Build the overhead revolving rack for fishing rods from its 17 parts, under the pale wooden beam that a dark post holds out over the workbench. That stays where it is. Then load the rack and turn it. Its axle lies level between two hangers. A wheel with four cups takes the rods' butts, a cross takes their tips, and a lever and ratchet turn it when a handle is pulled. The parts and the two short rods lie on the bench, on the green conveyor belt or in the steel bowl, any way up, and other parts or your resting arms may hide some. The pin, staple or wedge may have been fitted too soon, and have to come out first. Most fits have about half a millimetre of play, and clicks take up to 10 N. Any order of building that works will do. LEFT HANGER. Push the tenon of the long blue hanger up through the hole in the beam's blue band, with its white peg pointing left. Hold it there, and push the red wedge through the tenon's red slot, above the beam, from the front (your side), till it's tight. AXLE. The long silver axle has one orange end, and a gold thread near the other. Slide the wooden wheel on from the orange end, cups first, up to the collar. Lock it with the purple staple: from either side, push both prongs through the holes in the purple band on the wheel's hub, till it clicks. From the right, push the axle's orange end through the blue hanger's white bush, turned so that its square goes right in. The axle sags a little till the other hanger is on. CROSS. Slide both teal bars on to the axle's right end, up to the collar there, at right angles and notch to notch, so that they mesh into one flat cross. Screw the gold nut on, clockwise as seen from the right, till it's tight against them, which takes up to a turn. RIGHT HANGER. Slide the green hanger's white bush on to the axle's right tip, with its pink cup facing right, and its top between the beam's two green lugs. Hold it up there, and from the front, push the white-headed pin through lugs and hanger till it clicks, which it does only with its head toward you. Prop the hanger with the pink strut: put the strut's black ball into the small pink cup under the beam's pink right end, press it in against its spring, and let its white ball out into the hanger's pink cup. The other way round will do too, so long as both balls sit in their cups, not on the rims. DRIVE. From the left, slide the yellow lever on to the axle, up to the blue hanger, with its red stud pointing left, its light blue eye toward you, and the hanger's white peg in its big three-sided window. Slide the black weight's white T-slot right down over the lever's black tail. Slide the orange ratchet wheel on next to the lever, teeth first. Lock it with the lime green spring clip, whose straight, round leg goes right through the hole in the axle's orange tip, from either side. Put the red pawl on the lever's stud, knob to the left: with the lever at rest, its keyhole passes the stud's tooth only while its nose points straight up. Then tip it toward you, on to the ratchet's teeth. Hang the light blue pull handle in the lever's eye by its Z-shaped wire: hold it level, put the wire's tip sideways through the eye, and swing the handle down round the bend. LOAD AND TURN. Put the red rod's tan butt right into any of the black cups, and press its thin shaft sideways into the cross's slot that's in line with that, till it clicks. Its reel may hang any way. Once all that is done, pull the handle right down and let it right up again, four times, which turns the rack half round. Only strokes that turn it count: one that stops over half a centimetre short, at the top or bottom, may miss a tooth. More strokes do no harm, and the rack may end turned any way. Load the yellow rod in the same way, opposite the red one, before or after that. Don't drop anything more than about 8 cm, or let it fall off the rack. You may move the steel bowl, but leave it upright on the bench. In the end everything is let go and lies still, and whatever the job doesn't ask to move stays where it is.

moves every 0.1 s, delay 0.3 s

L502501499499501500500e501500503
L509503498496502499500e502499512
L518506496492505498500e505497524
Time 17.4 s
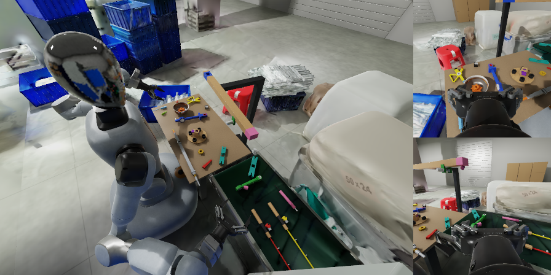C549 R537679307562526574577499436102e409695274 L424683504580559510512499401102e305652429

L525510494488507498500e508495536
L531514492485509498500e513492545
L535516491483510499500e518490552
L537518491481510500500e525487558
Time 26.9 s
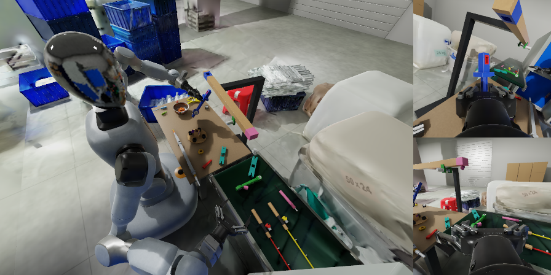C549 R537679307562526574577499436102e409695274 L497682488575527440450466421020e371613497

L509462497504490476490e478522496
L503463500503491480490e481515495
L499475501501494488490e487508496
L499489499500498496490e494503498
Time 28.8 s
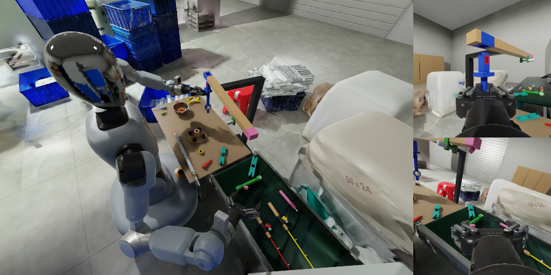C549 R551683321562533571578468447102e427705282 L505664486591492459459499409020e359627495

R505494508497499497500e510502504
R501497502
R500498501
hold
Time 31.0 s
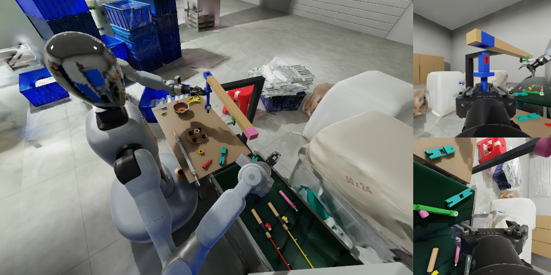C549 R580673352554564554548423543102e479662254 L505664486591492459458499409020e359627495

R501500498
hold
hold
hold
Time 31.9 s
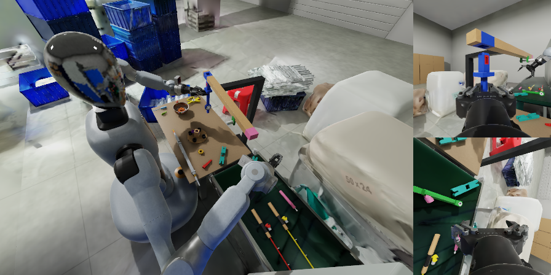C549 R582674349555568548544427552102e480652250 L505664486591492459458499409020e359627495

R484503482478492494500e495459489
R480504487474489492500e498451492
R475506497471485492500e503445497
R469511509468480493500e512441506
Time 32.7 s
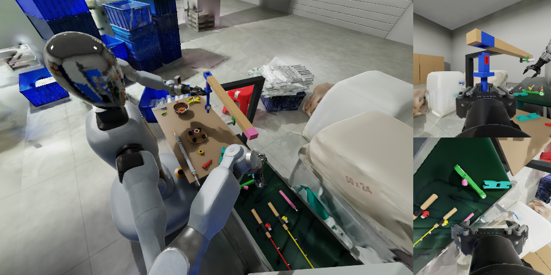C549 R570676342560577520511467594102e482622248 L505664486591492459458499409020e359627495

R434540551475464500500e542474548
R429541550479465502500e542485551
R427540544484467503500e539495550
R429535537488470504500e533503545
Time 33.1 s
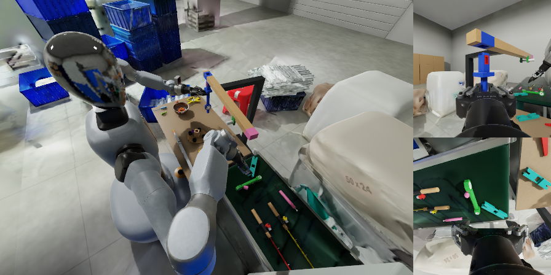C549 R551687359558580514467508594102e495604261 L505664486591492459458499409020e359627495

R436529529491476504500e527507539
R451520521494482503500e520508531
R469512512497488502500e511506518
R487505504499495501500e504503506
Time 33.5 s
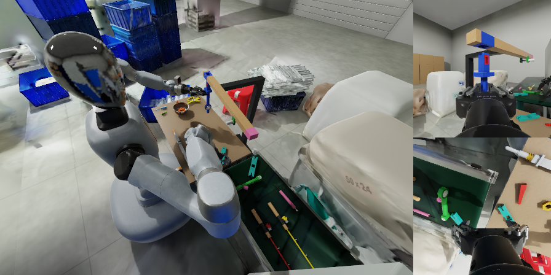C549 R524701376548585519430524567102e508601279 L505664486591492459458499409020e359627495

R496502501
hold
hold
hold
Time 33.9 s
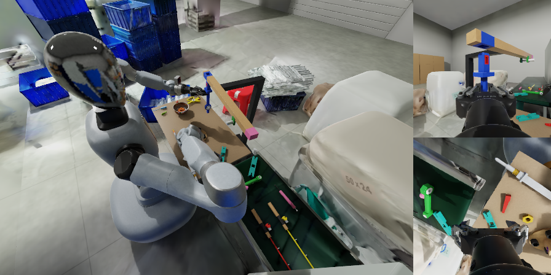C549 R514705380544587522421525556102e513603286 L505664486591492459458499409020e359627495

R483515499501502509500e502510497
R450539497502505524500e504528491
R444542496503507527500e503532489
R469523497502505515500e501519493
R494506498500502504500
hold
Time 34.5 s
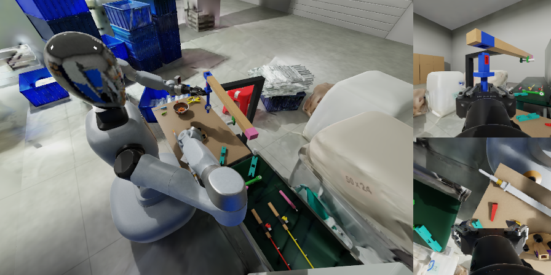C549 R501714380526594523419508559102e514608285 L505664486591492459458499409020e359627495

hold
hold
hold
R501505500500501500460
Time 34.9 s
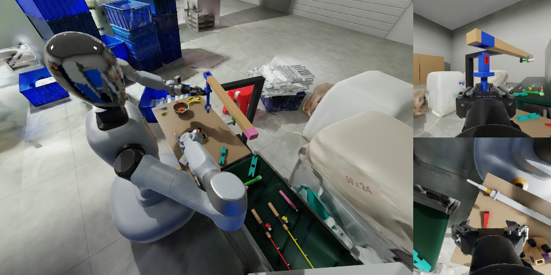C549 R496718380518596523421501561102e514612284 L505664486591492459458499409020e359627495

R501510501500500500460
R500513500500500500460
R499514500500500500467
R499514500500500500479
R499514500500500500489
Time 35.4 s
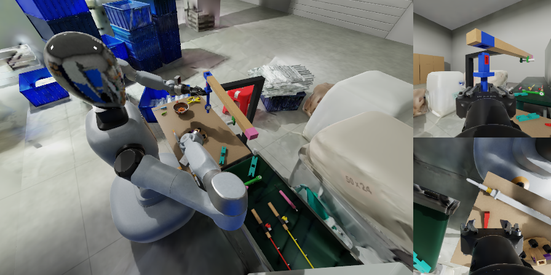C549 R497720380519595523421501561067e515613285 L505664486591492459458499409020e359627495

R499513500
R499511500
R500510500
R500510500
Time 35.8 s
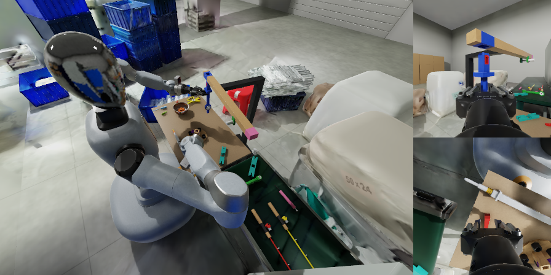C549 R497724380519595524421501561040e516615286 L505664486591492459458499409020e359627495

R500507500
R499503500
R500501500500499500460
R500501500500499500460
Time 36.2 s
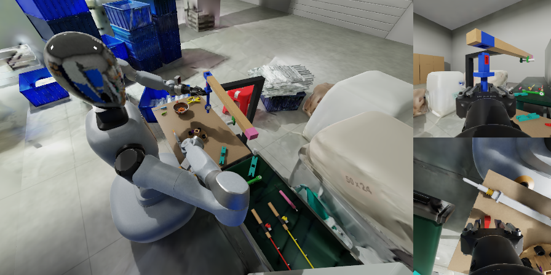C549 R497728381519595524421501561040e517617288 L505664486591492459458499409020e359627495

R500501499499500500472
R500501499499500500483
R500500499500500500483
R500500500500500500483
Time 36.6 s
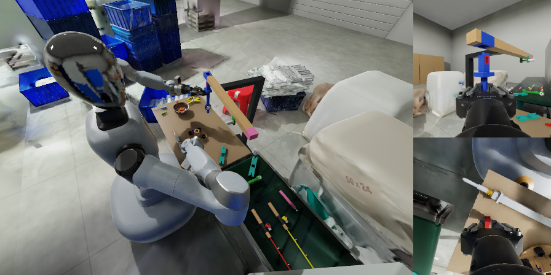C549 R497728381519595524421501561018e517617288 L505664486591492459458499409020e359627495

R500495499
R500489500
R501479501
R501470502
R502466503
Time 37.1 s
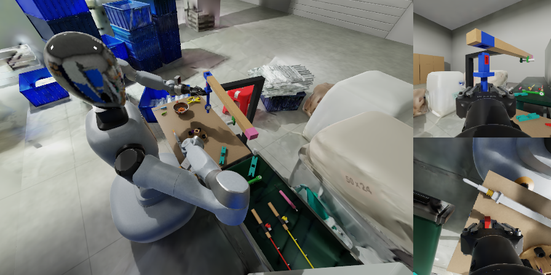C549 R497728380519596523421501561018e517616288 L505664486591492459458499409020e359627495

R502466504
R502479503
R502491503
R500498501
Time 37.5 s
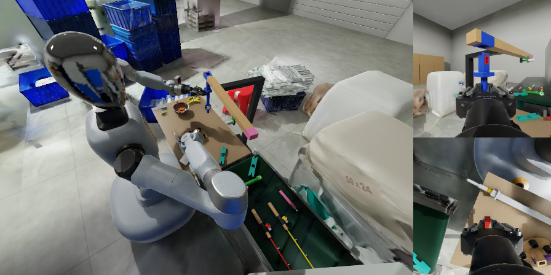C549 R496717380518596522421501561018e515612285 L505664486591492459458499409020e359627495

hold
R500498500
R500498500
hold
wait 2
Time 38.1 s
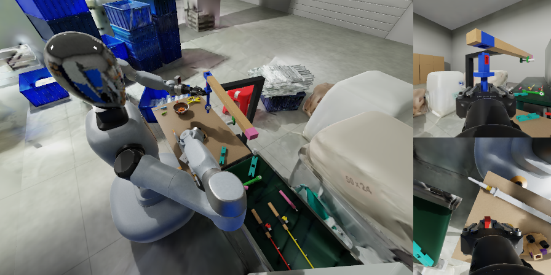C549 R497714380519595523421501561018e514610283 L505664486591492459458499409020e359627495

R498500502501500501490e500499501
R491499508502501504490e501498504
R483498517504502508490e503496508
R476495527507502511490e505494513
R470491535509503514490e505491515
R466486543511504516490e506489519
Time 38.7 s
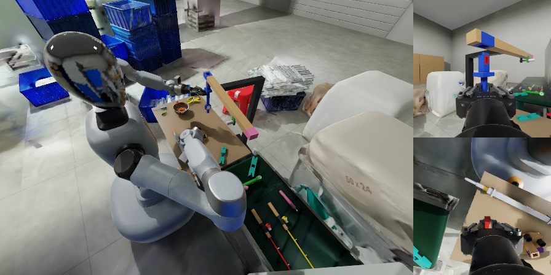C549 R495713381516596524421498561018e514609283 L505664486591492459458499409020e359627495

R465479551513505517490e506488522
R465471557515506519490e505487523
R468463562517507519490e504485525
R474456566518509518490e503484527
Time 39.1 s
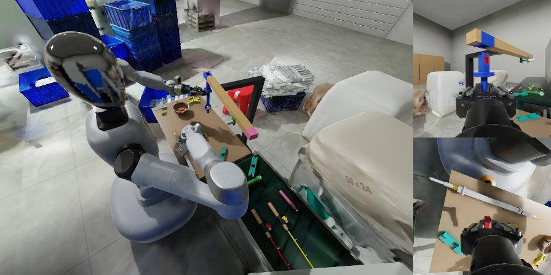C549 R480709398495592538429470563018e516606290 L505664486591492459458499409020e359627495

R478449568519509518490e503484529
R485444569520510517490e501483530
R494439568521511516490e500483530
R501437565521512514490e498483530
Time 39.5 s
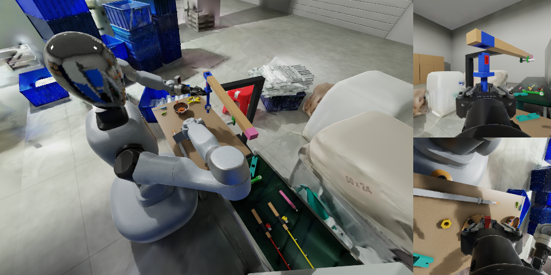C549 R465692424476575562450436558018e517600300 L505664486591492459458499409020e359627495

R508437560520512512490e497484530
R511438553520512510490e496484529
R516440547519512508490e495485527
R517446539517511506490e494486526
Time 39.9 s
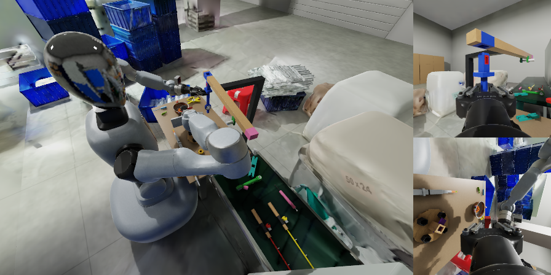C549 R463666451474546585478412541018e517593312 L505664486591492459458499409020e359627495

R519449533516511504490e494488523
R518456526514510503490e494489521
R515463520512509502490e494491518
R512471515509507501490e495493515
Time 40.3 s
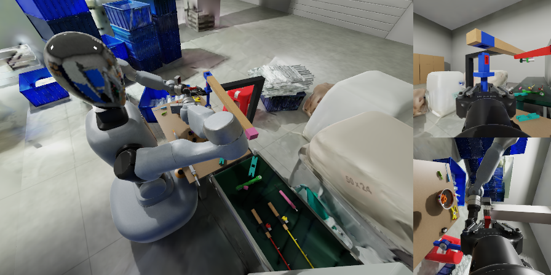C549 R470642469486519597495402518018e515588322 L505664486591492459458499409020e359627495

R508479511507505500490e496495511
R506487506504503500490e497497507
R502495503e499498503
R501497502
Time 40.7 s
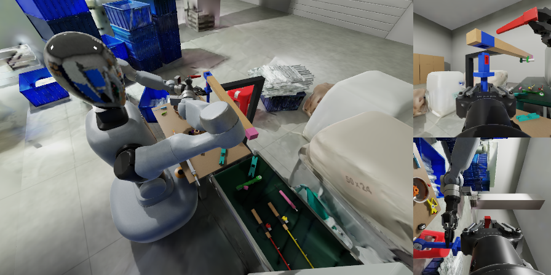C549 R476627477498503600499400503018e513585328 L505664486591492459458499409020e359627495

R500499501
hold
hold
L500496500
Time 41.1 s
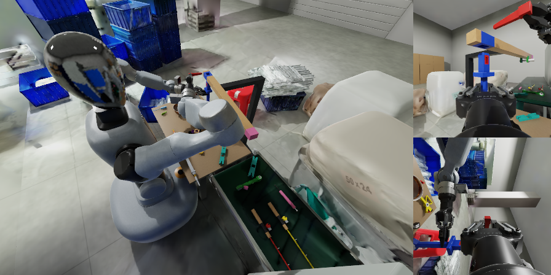C549 R477625478499501600500400501018e513584330 L505664486591492459458499409020e359627495

L500492500
L500488500
L500488501500501499490
L500492501
L500496502
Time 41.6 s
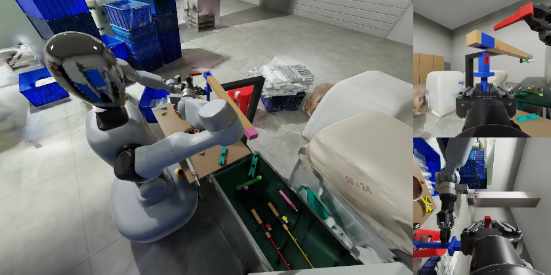C549 R477625478499501600500400501018e513584330 L505663486591492459458499409020e359627495

hold
hold
L500498500
L500497500
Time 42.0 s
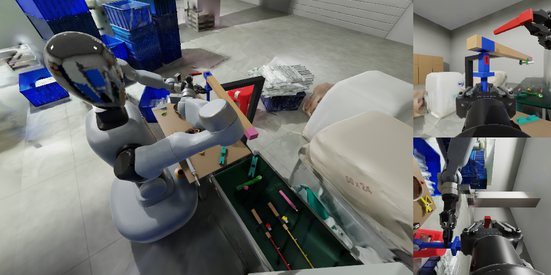C549 R477625478499500600500400500018e513584330 L505660486590492458458499409020e358627495

L500496500
L500496500
L499497501
L499497501
L499497500
L500497500
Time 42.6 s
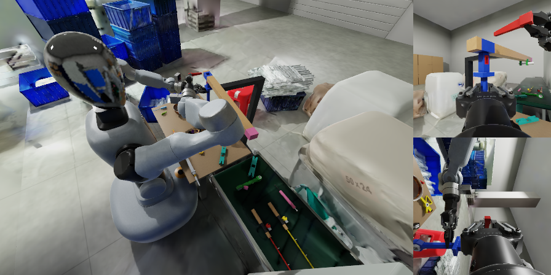C549 R477625478499500600500400500018e513584330 L505659486590492458457499410020e358626495

L500496500
L500495500
L500493500
L500492500
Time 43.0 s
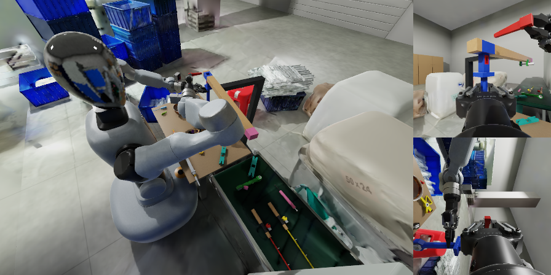C549 R477625478499500600500400500018e513584330 L505658486590492458458499409020e357627495

L501492500500499498490
L501491500499499497490
L500491499
L499495500
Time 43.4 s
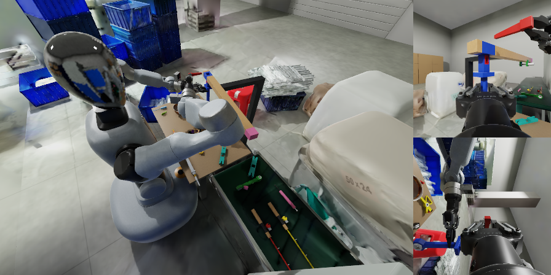C549 R477625478499500600500400500018e513584330 L505658486590492458458499409020e357627494

L499494500
L500494500
L500494500500500501490
L500495500
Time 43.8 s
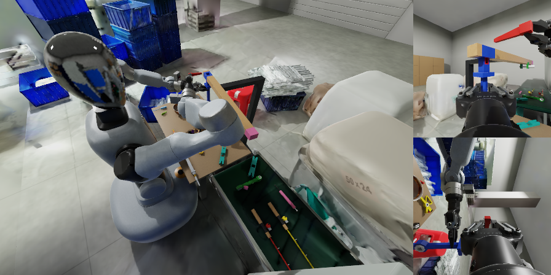C549 R477625478499500600500400500018e513584330 L505655486590490459458499409020e356627494

L500493500500499499490
L500492500500499497490
L499494500
L499495500
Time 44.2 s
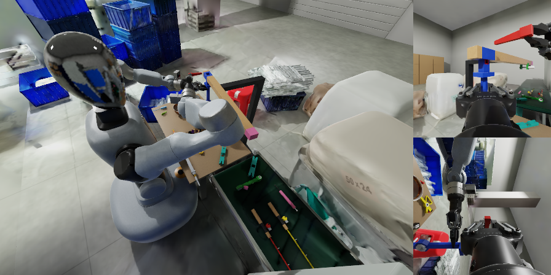C549 R477625478499500600500400500018e513584330 L505654486591491459458498409020e355627494

L499494500500500501490
L500492500
L500492500
L500495500
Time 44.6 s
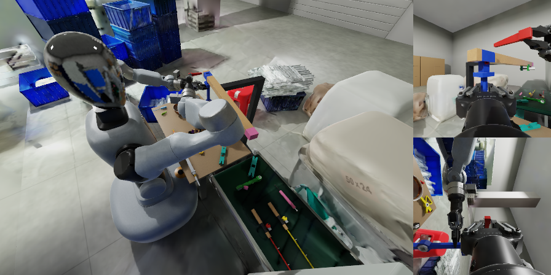C549 R477625478499500600500400500018e513584330 L505652486591490459459498409020e355627494

L500494500
L500492500
L500491500
L500490500
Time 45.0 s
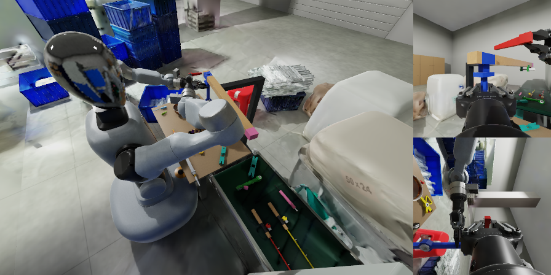C549 R477625478499500600500400500018e513584330 L505651486591491459459498409020e354627493

L500491500500501499490
L500492500
L500493501
L500491501
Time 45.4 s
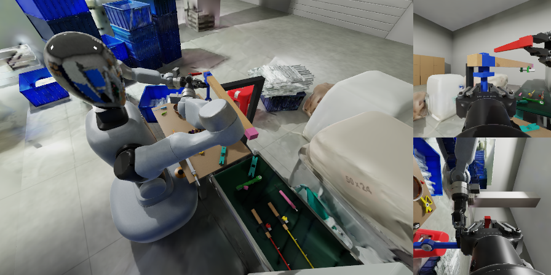C549 R477625478499500600500400500018e513584330 L505649486591491459459498409020e353627493

L500489501501499498490
L500489501502498497490
L500490500501499497490
L499496500
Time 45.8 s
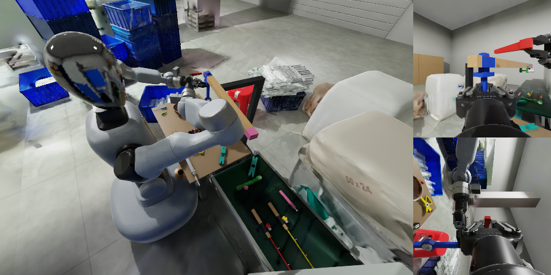C549 R477625478499500600500400500018e513584330 L505648486591492458458497409020e353627493

L500496500500500500490
L500495500500501501490
L500496500
L500496500
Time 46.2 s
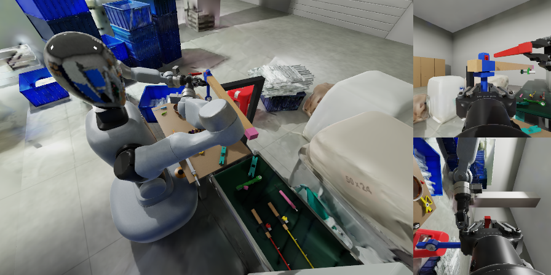C549 R477625478499500600500400500018e513584330 L505646486591490459459499409020e352627492

L500498500
L500498500
L500498500
L500498500
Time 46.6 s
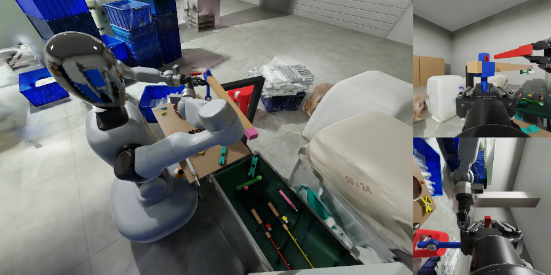C549 R477625478499500600500400500018e513584330 L505645486591491459458499409020e352627492

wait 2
R503501501
R506501502
R504501501
R504502501
R505502501
R506502501
R505502501500501499490
